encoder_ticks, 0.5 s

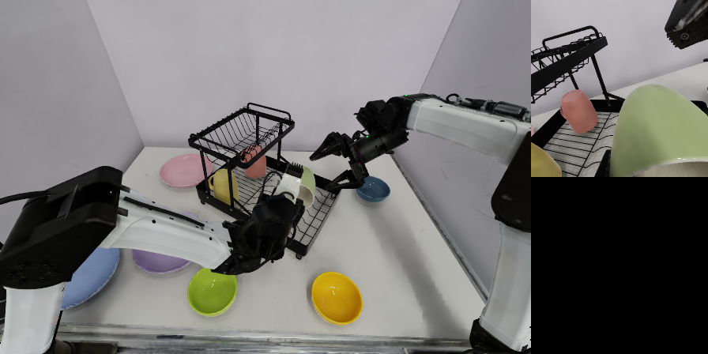R joints 17 114 104 -69 -60 27, 345 -134 232, -18 85 -50, 14 53 84, 94. L joints -68 121 73 40 -57 7, 330 -41 194, 98 -19 -8, -21 -95 -24, 6. Camera -90 4 591, 76 0 -66, 2 -100 1
2247,3343,3227,1264,1370,2355,94,1271,3429,2882,2499,1402,2123,6

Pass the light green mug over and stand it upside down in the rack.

2248,3342,3224,1253,1371,2357,94,1270,3420,2880,2527,1410,2124,0
